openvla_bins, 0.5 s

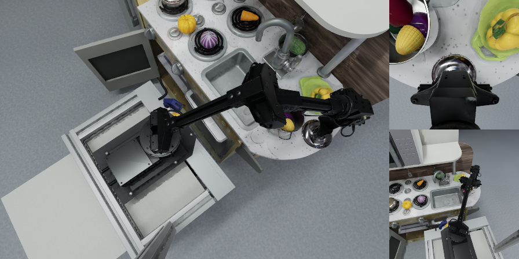R 365 2 604, 1 27 96, 81 -56 15, 18. Camera 675, 0 -28 -96

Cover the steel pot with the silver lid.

123 117 90 128 126 129 0
